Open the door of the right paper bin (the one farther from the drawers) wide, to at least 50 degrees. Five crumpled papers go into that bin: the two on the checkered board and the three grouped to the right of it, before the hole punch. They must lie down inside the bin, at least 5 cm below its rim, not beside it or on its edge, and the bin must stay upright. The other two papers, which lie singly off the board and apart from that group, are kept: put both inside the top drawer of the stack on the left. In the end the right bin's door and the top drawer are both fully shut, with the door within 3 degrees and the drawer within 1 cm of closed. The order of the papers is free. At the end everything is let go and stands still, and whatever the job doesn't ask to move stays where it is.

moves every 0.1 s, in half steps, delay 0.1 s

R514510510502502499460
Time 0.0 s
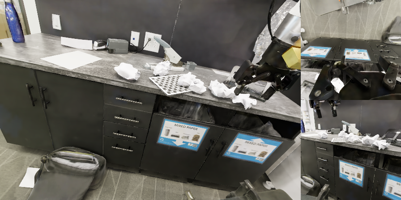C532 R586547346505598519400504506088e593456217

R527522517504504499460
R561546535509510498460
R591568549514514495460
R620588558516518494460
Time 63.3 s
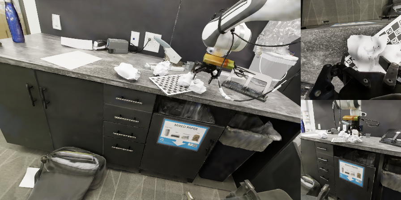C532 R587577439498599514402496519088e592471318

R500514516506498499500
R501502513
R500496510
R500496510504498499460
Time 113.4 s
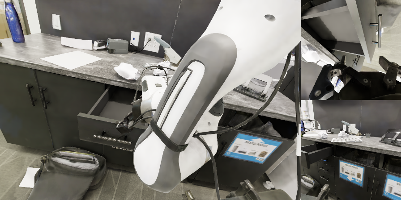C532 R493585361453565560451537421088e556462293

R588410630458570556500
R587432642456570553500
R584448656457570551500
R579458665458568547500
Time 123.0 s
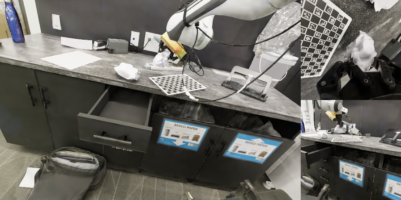C532 R527558461472579555420450533053e578474319

R437440361503502497490
R445406361506502499490
R433398358506500501490
R418404353505496503490
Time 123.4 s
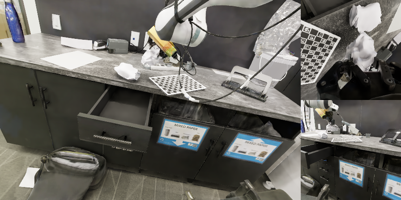C532 R513552448471578556419448529052e574467311

R401442348501490502490
R391478348498486501490
R392526350492486498490
R395558357489484495490
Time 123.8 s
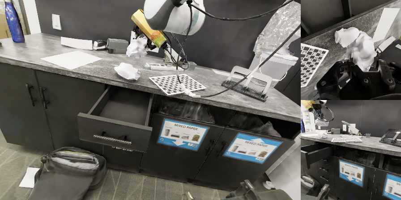C532 R495540429465575556419446523052e572459299

R407584366487484493490
R417596375487486493490
R441612403486490490490
R462626427486494490490
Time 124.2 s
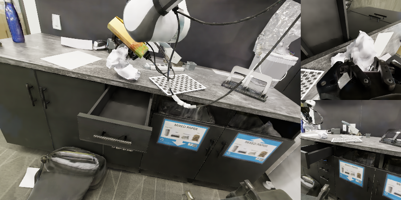C532 R476550409461579547416449517052e567458295

R495624470490502491490
R520618503492508492490
R531598524498510493490
R529578534499510494490
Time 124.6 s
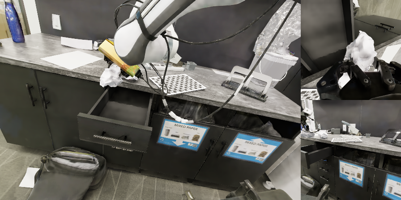C532 R472570401464584540413454519052e561463300

R516566537501508494490
R504560534503506497490
R496562526503504497490
R493566519
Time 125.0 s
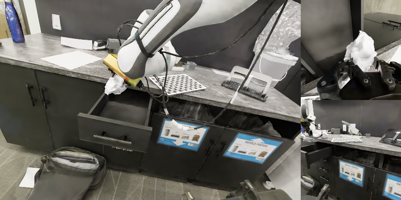C532 R475581406467585540413456521052e558469305

R493568513
R492570506
R495578505
R497586503
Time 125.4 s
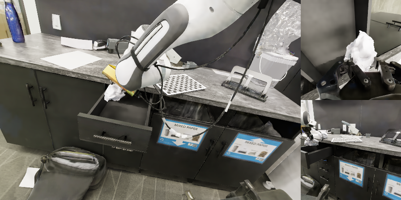C532 R475592407467585540412456521052e554475309

R499584506
R499578506
R499570506
R497564505
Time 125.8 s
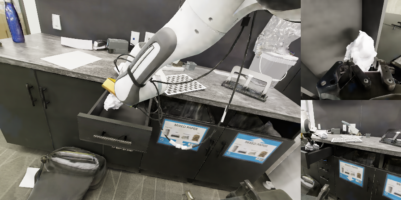C532 R475604407467585540412457521052e550482313

R497556505
R497552505
R499534506
R499518504
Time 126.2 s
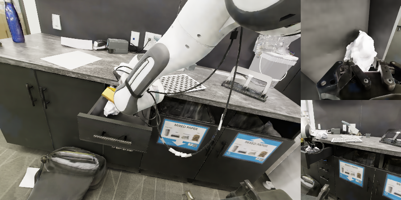C532 R474613407467585541412456521052e548488316

R501510502501504496529
R502508499501504496529
R502508499499504496529
R502506499499502498522
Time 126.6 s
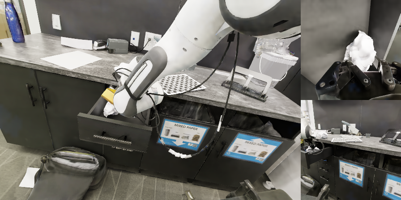C532 R474614408467585542412456521063e547489316

R502502499499502498514
R504500501500502498506
R504498499
hold
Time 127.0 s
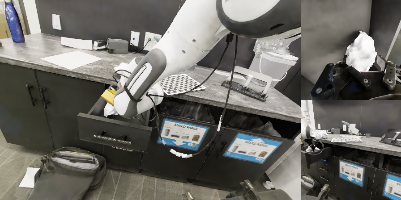C532 R474615408468585542412457522081e546490315

hold
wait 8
R506482491
R512466486
R521426474
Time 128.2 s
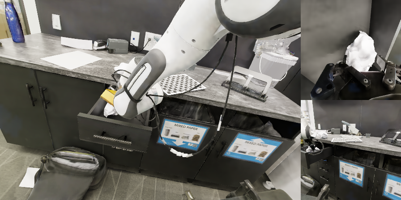C532 R474615408469585542412457522081e546490315

R527392463500498498500
R529348466506490491500
R526318469513484487500
R519304488521472472507
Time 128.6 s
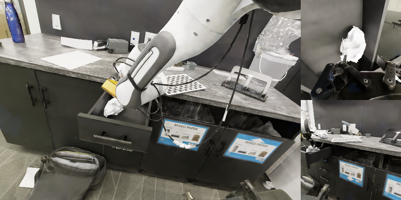C532 R475603407468584544412457520081e549481311

R514306503526462461507
R512350519525450446506
R511394531523444438500
R505442547519440430500
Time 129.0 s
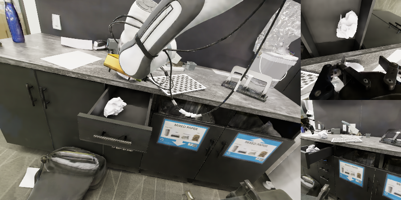C532 R477571409477584550403475497088e554466298

R498474557517436428500
R489494563514434427500
R479504569514432427500
R471510569511434431500
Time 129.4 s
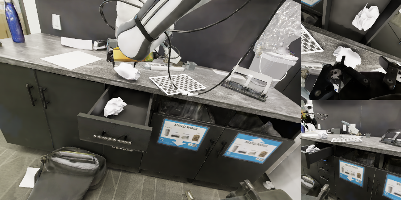C532 R481564415493585552406512468088e554466297

R467514570507434436500
R467514570504436439500
R467512570503438443500
R469512569501440445500
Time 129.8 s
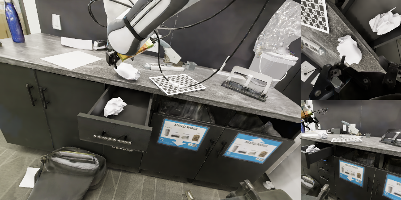C532 R480563421505584555426540446088e550471301

R469512567501440447500
R469512560500444451500
R470512556498450456500
R470514546498460467500
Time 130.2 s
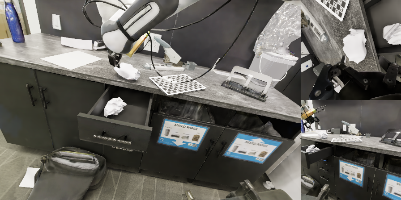C532 R479563430514580558461559429088e546478306

R473514537498468475500
R475516527497478485500
R477516517498484491500
R479516511499488498500
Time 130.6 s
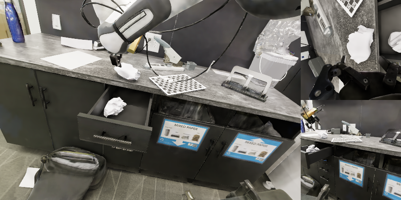C532 R478562434517578560478563425088e544483308

R479516509498490500500
R480514507498492500500
R480514507498492501500
R484514506498494501500
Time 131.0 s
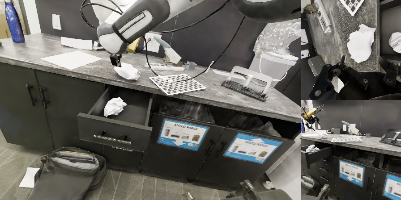C532 R477563435517578561481563425088e544484309

R488512505
R493506504
R493502502
R496498499
